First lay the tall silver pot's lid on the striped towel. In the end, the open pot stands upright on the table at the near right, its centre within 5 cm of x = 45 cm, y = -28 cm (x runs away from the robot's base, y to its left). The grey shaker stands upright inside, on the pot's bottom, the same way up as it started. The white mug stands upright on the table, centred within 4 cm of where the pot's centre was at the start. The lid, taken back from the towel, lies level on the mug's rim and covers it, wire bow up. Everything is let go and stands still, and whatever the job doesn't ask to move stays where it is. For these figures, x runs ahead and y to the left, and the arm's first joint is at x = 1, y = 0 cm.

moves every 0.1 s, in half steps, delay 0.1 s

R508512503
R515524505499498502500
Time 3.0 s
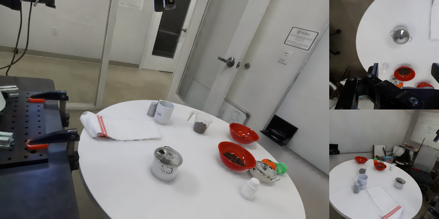C525 R497502366530595497477511597088e365419333

R530554511501492504493
R545580516501484509493
R567622522501474515483
R585654529501466522489
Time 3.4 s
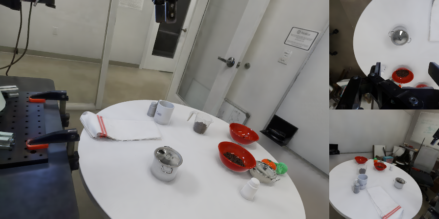C525 R500509368528596498473510596080e373416334

R602678535499460527479
R618690538497458531488
R624694540496458530484
R624698538494460528493
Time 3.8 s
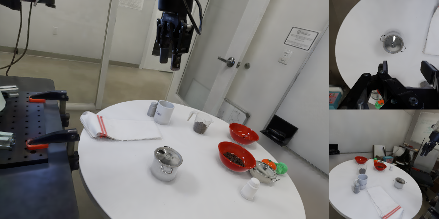C525 R509532372516599503454505589059e402409341

R613700534494466523495
R602698530493470519500
R583688523495476513500
R568676522497480509500
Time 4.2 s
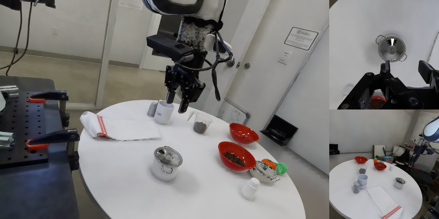C525 R522561376504600501440501580053e437416354

R553650517500486506500
R544626514501490503500
R536592507502494501500
R530568504
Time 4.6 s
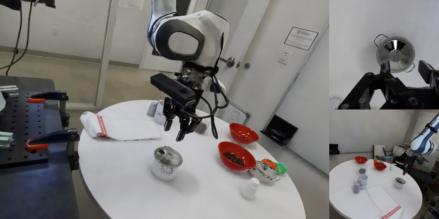C525 R526583378499600498434501575053e456429363

R526540505
R521522506
R515504505
R508492503
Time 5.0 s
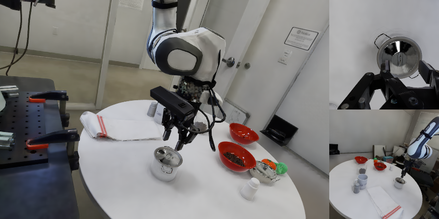C525 R528591378499600498434501575053e462434364

R506488502
R506488502
R506488502
R506488502
R506488502
R504490499
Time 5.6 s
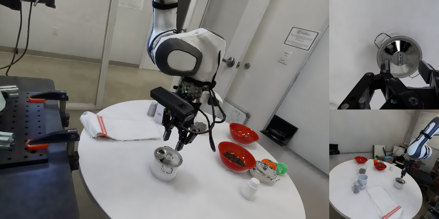C525 R528591378499600498434501575053e462434364

R503490499
R500492500
R497496501
R496498501
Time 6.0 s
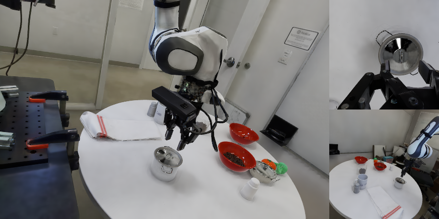C525 R529590378500600500434500575053e462434363

R494500500
R494502498
R496500499
hold
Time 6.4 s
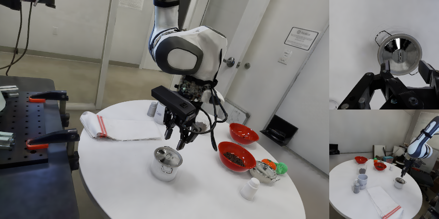C525 R529590378500600500433500575053e462434363

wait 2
R507516505
R513532507
R513556507
R513580507
R515584505
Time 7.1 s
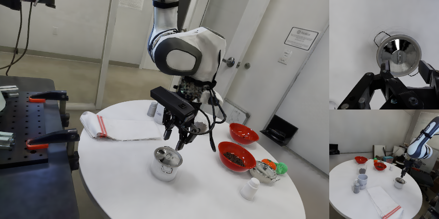C525 R528591379500600500433500575053e463435364

R518580504
R514556503
R512532502
R512518502
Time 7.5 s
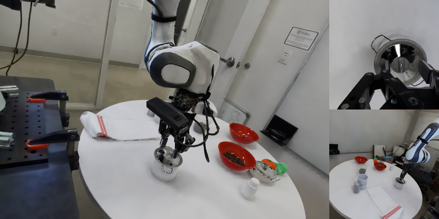C525 R528599379499600499433500574053e467440365

R514512503
R512510502
R511512504
R511512504
R511512504
R512512502
R510512501
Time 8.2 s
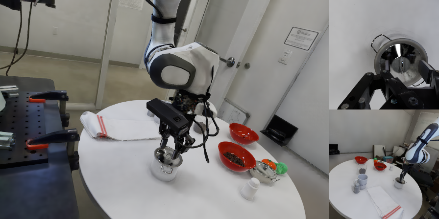C525 R528600379500600500433500575053e467441365

R506510500
R502508501
R499504502
hold
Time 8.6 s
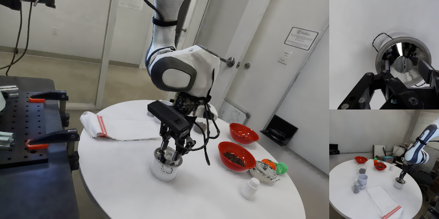C525 R529601379500600500434500575053e468442365

hold
hold
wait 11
R500496500500500500460
R498496499500500500460
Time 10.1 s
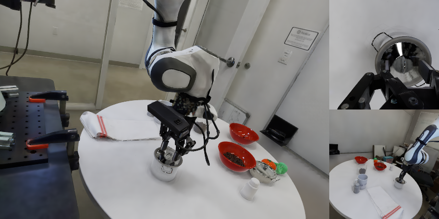C525 R529601379500600500433500575052e469442365

R498498499500500500460
R498498499500500500460
R496500499500500500469
R496500499500500500478
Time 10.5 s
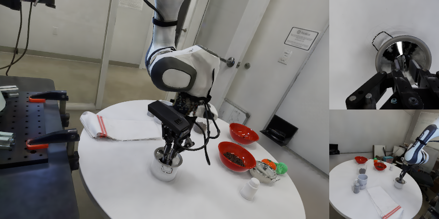C525 R529601379500600500433500575018e468442365

R496500499500500500488
hold
hold
hold
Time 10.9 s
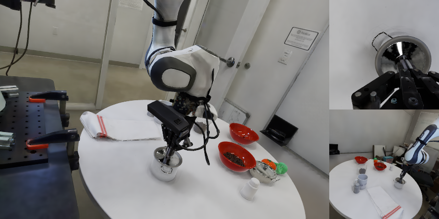C525 R529601379500600500433500575002e468441365

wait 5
R491478497
R479458494
R480438495
R485424495
R489430496
R489442496
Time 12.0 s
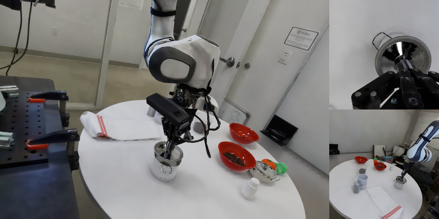C525 R528594379502600501434500575002e464437363

R491468495
R496488494
R505510498496500505498
R513522498496500505498
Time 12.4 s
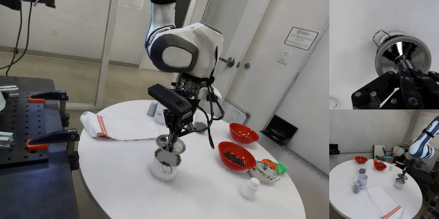C525 R527588379502600502434500575002e461432362

R513522498496500505498
R513522498
R513520498
R513518498
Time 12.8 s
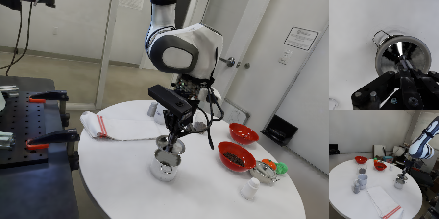C525 R527589379501600501434500575002e461433362

R513514498
R509510499
R504506499
hold
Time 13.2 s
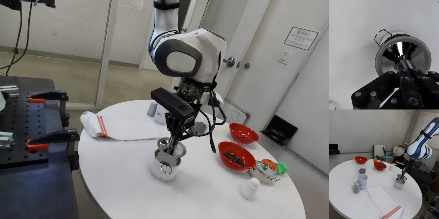C525 R529591379500600501434499575002e463435363

hold
R498496499
R498496499
R498496499
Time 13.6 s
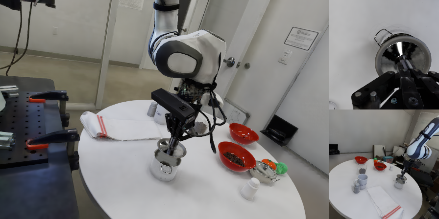C525 R529592379500600500434500575002e463435364

R498496499
R498496499
R498496499
R498496499
R498496499
R498496499
R498496499
R498496499
R496496499
R496496499
R496498499
R494498498
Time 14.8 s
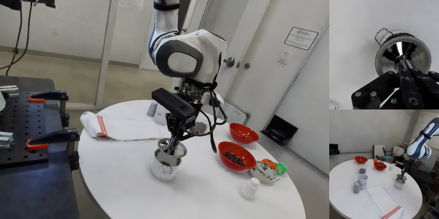C525 R530591379500600500434500575002e463435363

R496500499
hold
R496500505
R493500513
R478500539
R461500567
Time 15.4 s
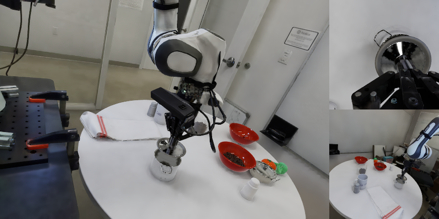C525 R529591379499600500434500575002e462435364

R439500606
R422500634
R417520655
R418540664
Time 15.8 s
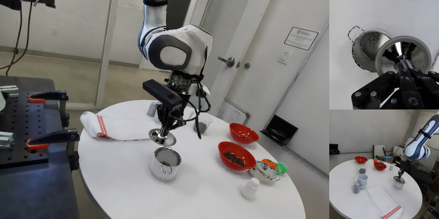C525 R520591394498600499434499575002e459434371

R422572657
R426602648
R440612627
R454610615
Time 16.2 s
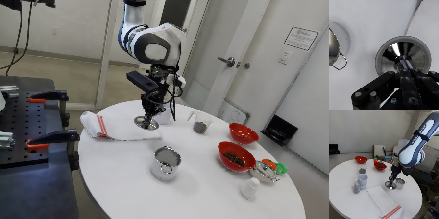C525 R504597416498600499433500574002e455437383

R475594593
R487578578504504495498
R499564557504504495498
R504554542505504498498
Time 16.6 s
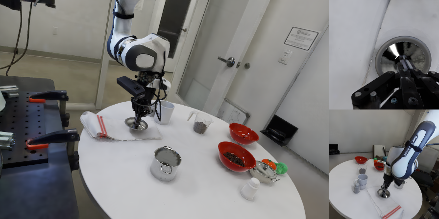C525 R497608429498600498433500574002e454446393

R509548529505504498498
R511544523505504498498
R507536517505504498498
R502530511505504498498
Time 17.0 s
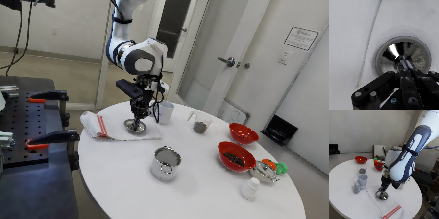C525 R496611431499600498433501574002e455449396

R502524511505504498498
R503522514505504498498
R503520514505504498498
R503520514505504498498
R503520514505502498538
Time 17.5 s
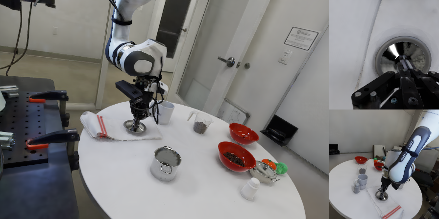C525 R496612431499600498433501574002e455450396

R503520514505502498538
R502520511504502499535
R504516508503502499526
R504510506502500501517
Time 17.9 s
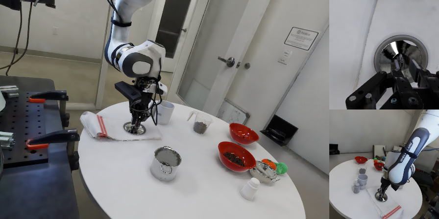C525 R496614432500600500434500575027e456451397

R506504502500498500509
hold
hold
R499496497
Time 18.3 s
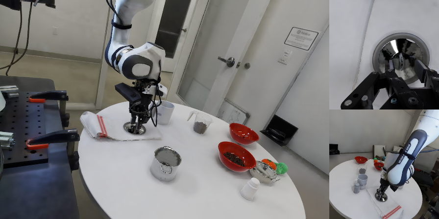C525 R497615433500600500434500575040e456453397

R499498497
R497498497
R497498497
R497498497
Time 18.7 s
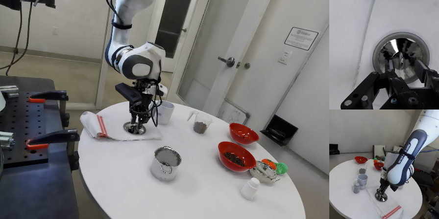C525 R497615433500600500433500575041e456453397

R497498497
R497498497
R497498497
R497498497
R497498497
R499498497
R499498497
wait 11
R495482496
R492468493
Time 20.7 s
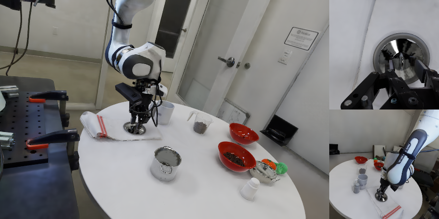C525 R497615433500600500433500575041e456452397

R497438484
R502412477
R519396447500494500500
R534388417500488500500
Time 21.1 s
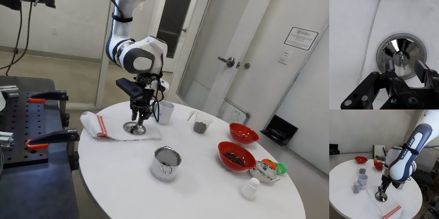C525 R497608431500600500434500575041e454446394

R553406375500482500500
R567424343500478500500
R573454333500476500500
R572474335500474500500
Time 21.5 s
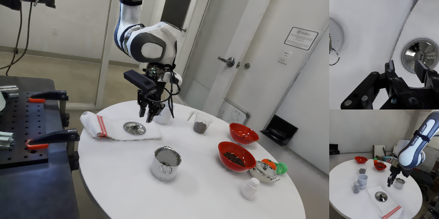C525 R506594414500600500429500570041e454435382

R563492365502476501500
R557504395502478501500
R546508431503482499500
R538508454503484499500
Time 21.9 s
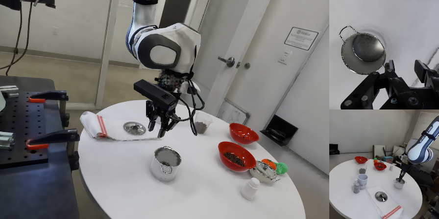C525 R515592390499600499422500563041e459433368

R528508480503488499500
R525508494503490499500
R522508504501494498500
R520508509
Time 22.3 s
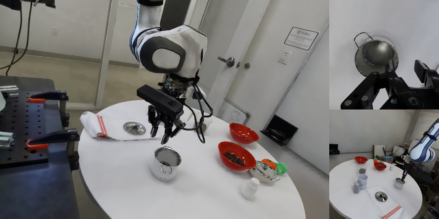C525 R518592384499600500420500560041e460433364

R518510509
R518510509
R518510509
R518510509
R514510507
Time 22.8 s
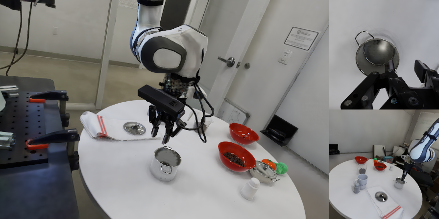C525 R518592385500600500419500558041e461433364

R511512506
R506510502
R503506503
R501502503
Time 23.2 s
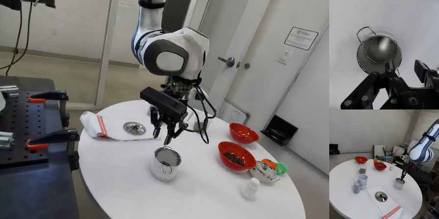C525 R520594385500600500418500557041e462434364

hold
hold
hold
R498496499
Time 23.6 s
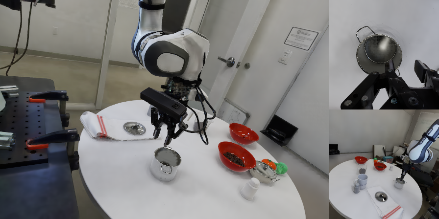C525 R520594386500600500419500558041e462435364

R498496499
R498496499
R498496499
R498496499
R498496499
R498496499
R498496499
R498496499
hold
hold
R496498499
R496500499
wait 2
R504512501
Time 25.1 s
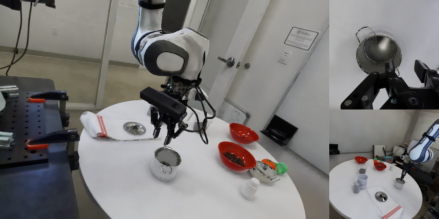C525 R520594385500600500419500558041e462434364

R508526503
R508550503
R508576503
R509592503
R513598505
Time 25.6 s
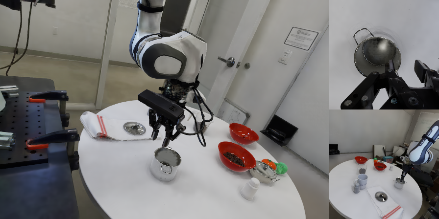C525 R519597385500600500419500558041e464437364

R518584504
R520570505
R516544502
R513524500
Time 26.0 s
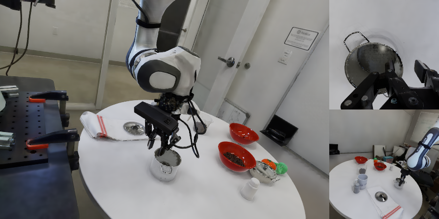C525 R518606385499600500419499558041e469443366

R511514500
R513512500
R511512500
R511512500
R511512500
R511512500
R511512500
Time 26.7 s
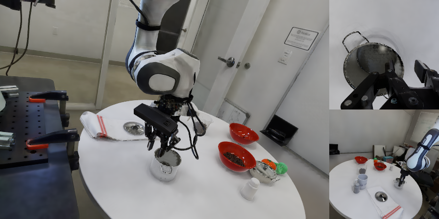C525 R518607386499600500419499558041e470444366

R509512499
R507512498
R504508499
R502504501
